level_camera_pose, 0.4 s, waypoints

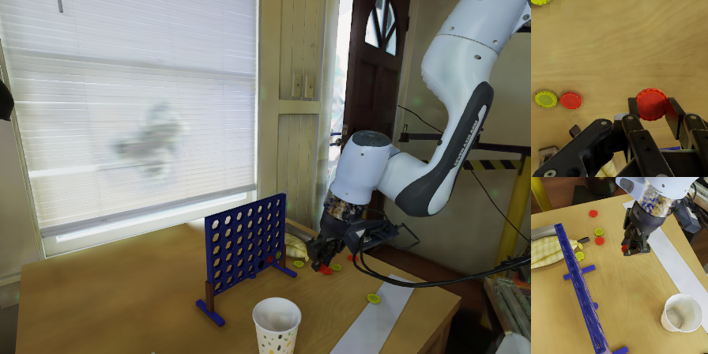R 144 379 611, -17 95 26, -83 0 -56, 31. Camera 479, 0 25 97, 100 -1 0
R536595403483595526417500444031

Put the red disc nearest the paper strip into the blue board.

R521565405452565559422500437000
